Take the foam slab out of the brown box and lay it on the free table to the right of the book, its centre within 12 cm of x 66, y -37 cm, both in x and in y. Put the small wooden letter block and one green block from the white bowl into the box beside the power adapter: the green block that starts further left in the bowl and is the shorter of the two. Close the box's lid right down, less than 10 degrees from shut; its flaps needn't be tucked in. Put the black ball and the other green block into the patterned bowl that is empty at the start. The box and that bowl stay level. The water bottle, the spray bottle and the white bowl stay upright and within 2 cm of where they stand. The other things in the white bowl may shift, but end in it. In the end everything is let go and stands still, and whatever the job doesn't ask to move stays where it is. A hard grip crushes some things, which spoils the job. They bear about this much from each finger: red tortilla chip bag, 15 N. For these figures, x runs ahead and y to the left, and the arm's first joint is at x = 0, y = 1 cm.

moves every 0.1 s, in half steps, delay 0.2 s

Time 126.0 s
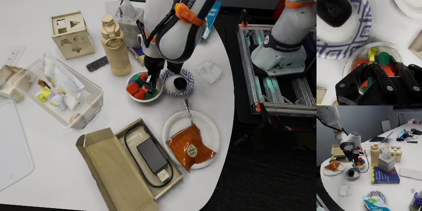C563 R492655348490596474468472409029e574508375

R541404508
R540444509
R536474508
R530488508
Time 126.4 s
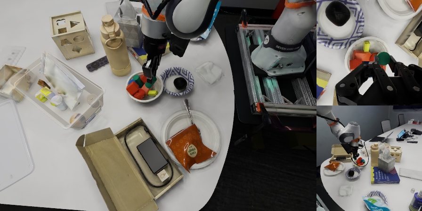C563 R493638348489596473468471410029e585500379

R526490507
R522488506
R519486503
R514486502
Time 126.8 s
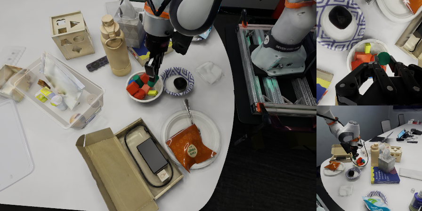C563 R495638349490596474468472410029e588499380

R510488501
R504494501
hold
hold
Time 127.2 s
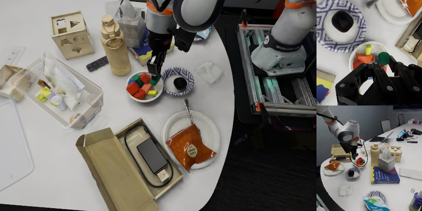C563 R497636349491596473467472410029e590498380

R497504500
R496504499
R496504499
R496504499
R496504499
R496504499
R496504499
R496504499
R496504499
R496502499
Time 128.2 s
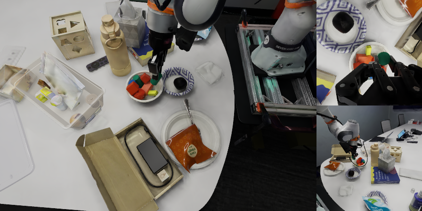C563 R497635350491596473467472410029e591498381

R494500497
R494500497
R496498499
hold
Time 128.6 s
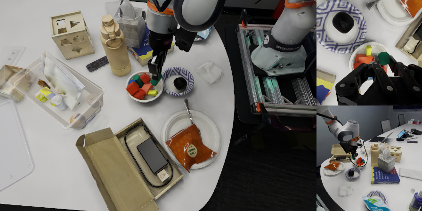C563 R497636350491596473467472410029e590498381

hold
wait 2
R490506475500508494490
R482510449501516487490
R475516424500522479490
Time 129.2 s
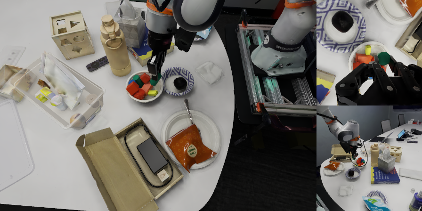C563 R497636349491596473467472410029e590498380

R469520408500526476490
R467522414500526476490
R464524417501526474490
R463526416501528474490
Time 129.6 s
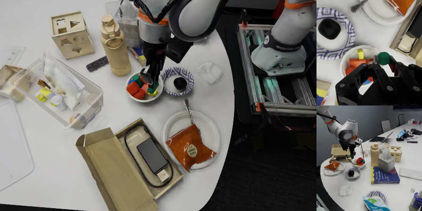C563 R494637339496596474455475414029e585501377

R465522423501526474490
R463522418501526474490
R461522417501526474490
R462520423501526474490
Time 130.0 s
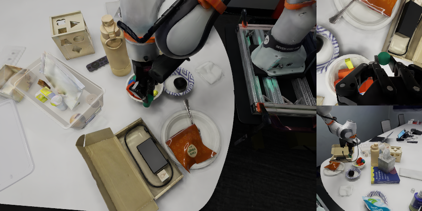C563 R490640327504597474442481421029e578506371

R465520425503524476490
R468520434502522477490
R471516442502520480490
R473514452502516483490
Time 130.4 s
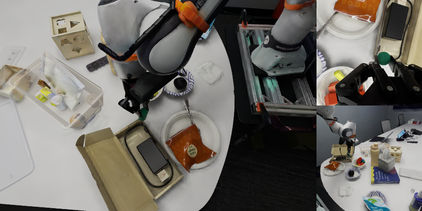C563 R486642315511596474430489429029e571512365

R478510462502514486490
R481506467501512487490
R487504472499510489490
R489504477500508492490
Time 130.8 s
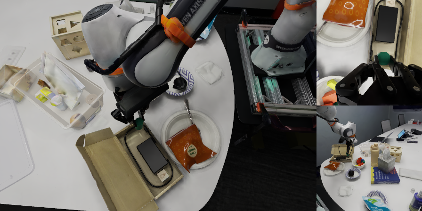C563 R482644308516595474424495435029e567518362

R490502478500508492490
R493502478500506492490
R494502476498506490490
R495500482500506492490
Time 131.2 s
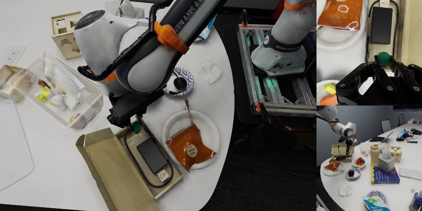C563 R481645304517595473422497438029e565521360

R496500486498504493490
R500498492497504495490
R501498496
R501496496
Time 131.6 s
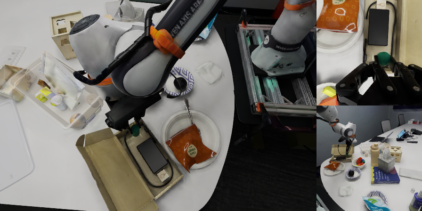C563 R480646302519595473421499439029e563523359

R503496494
R503496494
R501498496
hold
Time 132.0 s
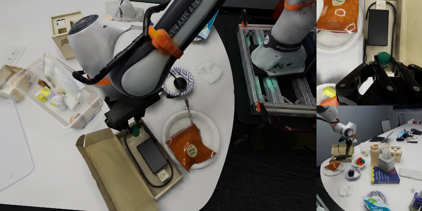C563 R480645302520594473420499440029e563523359

hold
hold
hold
hold
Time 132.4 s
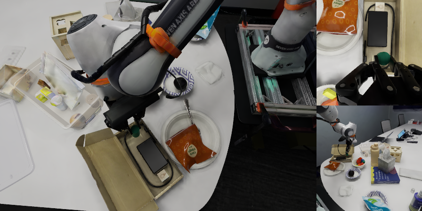C563 R480645302521594472419500441029e563524359

hold
R496526502
R492554506500500500490
R493568505
R490574502
R487562499
R486550498499500507490
R486536495499500507490
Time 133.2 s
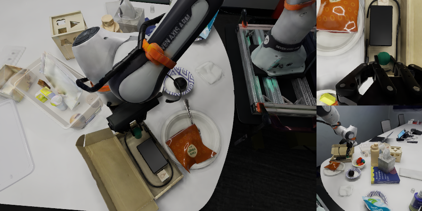C563 R481654303523593473419503441029e560528358

R488528495497498506490
R490520493497498506490
R490518493497498506490
R490514493497498506490
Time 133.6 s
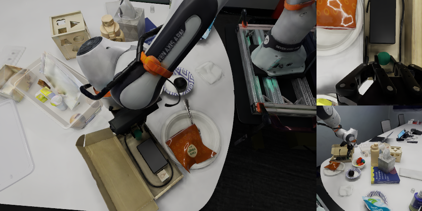C563 R481660303523594473419503441029e558531356

R490512493496498507490
R490508493496500507490
R491506495496500507490
R491504495497500506514
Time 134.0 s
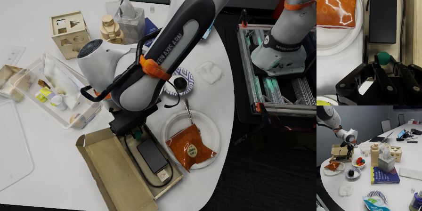C563 R480661303523594473419503441029e558532356

R493504496497498506513
R496504496499498504513
R499504499499500504507
hold
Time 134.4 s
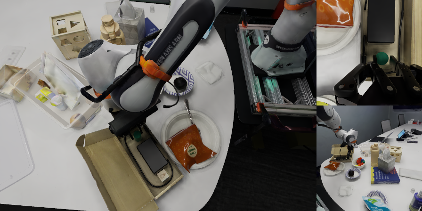C563 R479661302521594473419501441038e558532356

R503502503
R504500504
R504498504
R503496503
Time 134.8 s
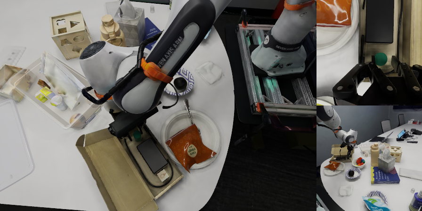C563 R479662302520594472419500441042e558533356

R503496503
R501494501
R503460500
R503426500
R504404501
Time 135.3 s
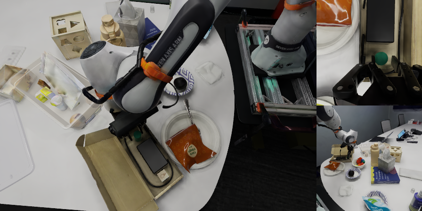C563 R479662302520594472419500441042e558532356

R510394504
R515422511503500494500
R516454515507500493500
R517484518508502494500
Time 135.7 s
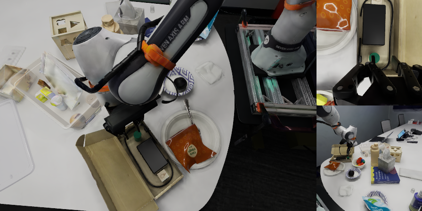C563 R477652300518594470419496441042e560528358

R514500518508502494500
R512504516508502494500
R509500514508502494500
R506498511507502495500
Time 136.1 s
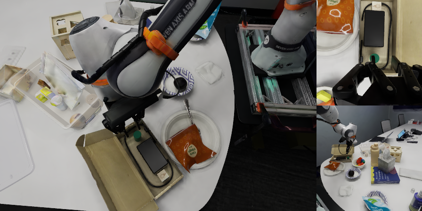C563 R478647301518593469420496441042e562525359

R503496505505500497500
R500494500
R498494496
R497496495
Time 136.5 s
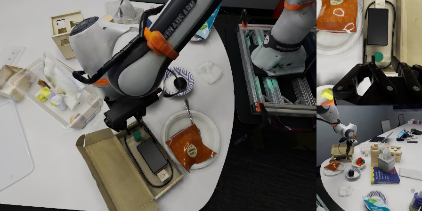C563 R480647303520594472419500441042e562524359

R496500496
R496502499
R497504500
R497504500
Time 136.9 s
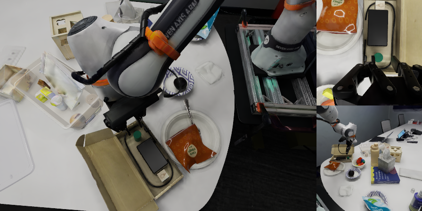C563 R480646302520594472419500441042e563524358

R497504500
R497504500
R497504500
R497504500
R499504499
R499504499
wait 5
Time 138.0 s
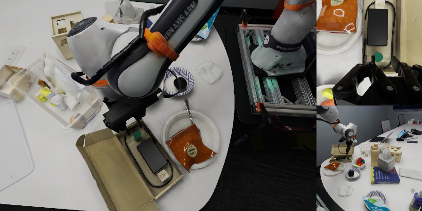C563 R479647302521594472419500441042e562525358

R494492492500490506500
R491484484501480511500
R484474470502468518500
R482468460503458524500
R480464453503454527500
R479464452502452528500
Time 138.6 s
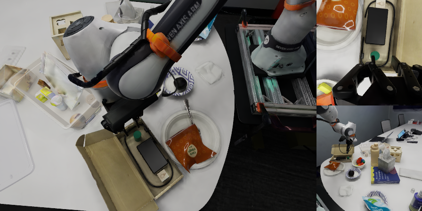C563 R477645301518595475425497434042e563525357

R478464453502452528500
R475464456502452531500
R473462455502450531500
R473462455502450531500
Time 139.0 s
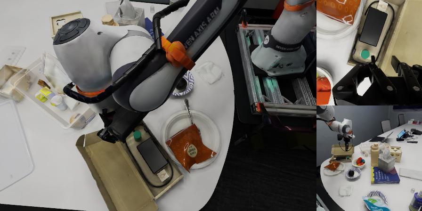C563 R475640295513597481441492420042e564525355

R475460453502450531500
R475460453500450530500
R476460452500450530500
R476460452500450530500
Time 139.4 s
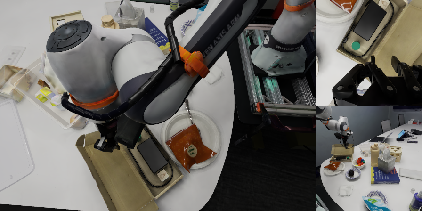C563 R471635288503599485467487407042e566525353

R473460449499450531500
R472462448499450531500
R471466445502448531500
R468470442502448531500
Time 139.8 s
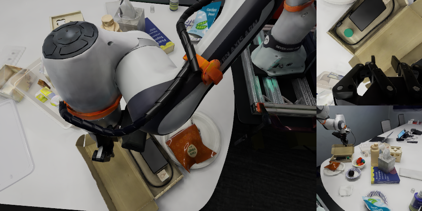C563 R467630282493599486492486401042e567525351

R463476437502448531500
R458482433500448530500
R452492428500448530500
R448496424500450530500
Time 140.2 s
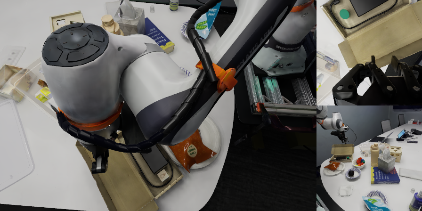C563 R463625275483597485518488402042e567526350

R458500439500462524500
R459504441498468520500
R462504447498472520500
R462502447497472519500
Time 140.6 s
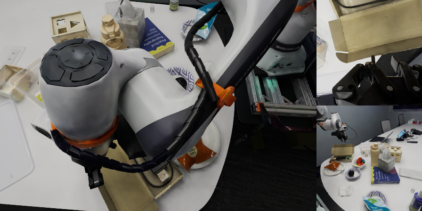C563 R457624268476595483539493408042e565530347

R466500451498474517500
R472500456496480513500
R475498462496482513500
R477498463495484512500
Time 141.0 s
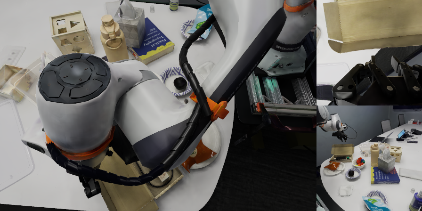C563 R454625263472594481548497413042e564534345

R478498464496484510500
R480498466496486510500
R480500466496486510500
R483500471496488510500
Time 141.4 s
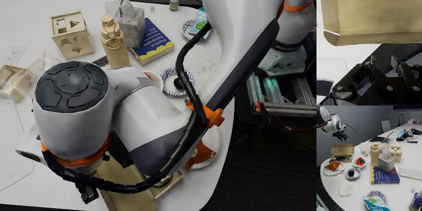C563 R451625260470593480554499416042e562538344

R487498475496490507500
R490496481495492506500
R492494482495494506500
R493494483495494506500
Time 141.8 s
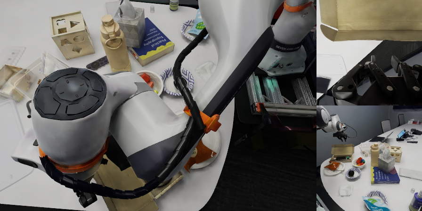C563 R449626258469593479557501418042e561540343

R495496485496494504500
R496498486496494504500
R497500492
R497500497
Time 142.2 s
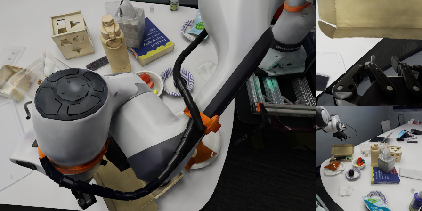C563 R449625257468592478558501419042e561541343

hold
hold
hold
hold
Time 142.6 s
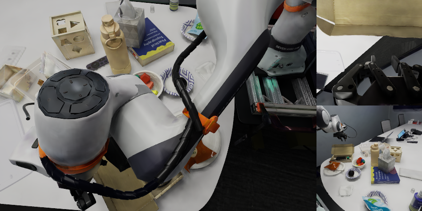C563 R448625256467591476559500420042e561541343

hold
R513528504
R522556506
R530580508
R535594512
R533594517
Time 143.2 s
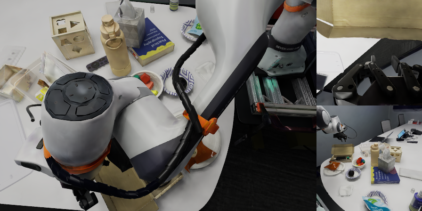C563 R449629256467591475560500420042e561542343

R529574515
R524554516
R521530516
R521514516
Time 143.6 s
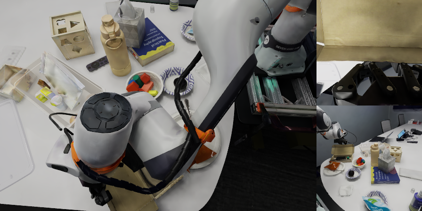C563 R453642257467591475560500420041e560544342

R534478528508502491500
R552448541515502481500
R571432556519502476500
R589426566520502475500
